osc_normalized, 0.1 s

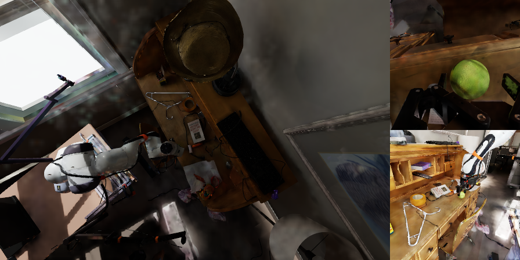R 521 -279 41, 7 0 -100, 38 92 3, 83. Camera 595 -426 1302, 10 12 -99, 74 -67 0

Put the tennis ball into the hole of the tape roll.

[0.002, -0.001, -0.018, 0.000, 0.000, 0.000, -0.97]
